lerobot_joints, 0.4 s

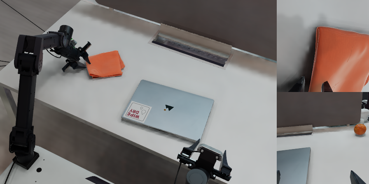R joints 3 0 1 1 0 6, 246 -293 168, 100 5 -1, 5 -99 -11, 88. L joints 17 128 96 -32 26 -46, 516 381 18, 47 -31 -82, 70 -44 57, 23. Camera -449 -400 1157, 60 32 -74, 47 -88 0
{"right_j1.pos": 2.6, "right_j2.pos": 0.3, "right_j3.pos": 0.8, "right_j4.pos": 0.9, "right_j5.pos": -0.4, "right_j6.pos": 5.6, "right_grip.pos": 100, "left_j1.pos": 17.1, "left_j2.pos": 127.5, "left_j3.pos": 96.0, "left_j4.pos": -32.4, "left_j5.pos": 26.5, "left_j6.pos": -45.8, "left_grip.pos": 26}

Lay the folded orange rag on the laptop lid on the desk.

{"right_j1.pos": 2.6, "right_j2.pos": 0.3, "right_j3.pos": 0.8, "right_j4.pos": 0.9, "right_j5.pos": -0.4, "right_j6.pos": 5.6, "right_grip.pos": 100, "left_j1.pos": 16.7, "left_j2.pos": 128.5, "left_j3.pos": 96.5, "left_j4.pos": -32.4, "left_j5.pos": 26.9, "left_j6.pos": -45.9, "left_grip.pos": 0}
